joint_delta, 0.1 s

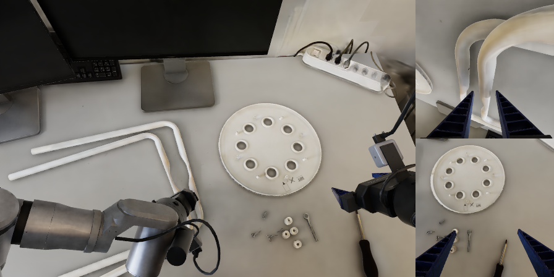R joints 2 -59 -18 -138 -61 84 -72, 348 -317 196, 55 16 -82, 26 -96 -1, 103. L joints -76 49 -101 -116 24 61 130, 387 92 31, 47 -13 -87, -35 88 -32, 38. Camera 151 28 838, 46 -3 -89, -7 -100 0

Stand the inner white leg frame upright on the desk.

L504495499514498493500499
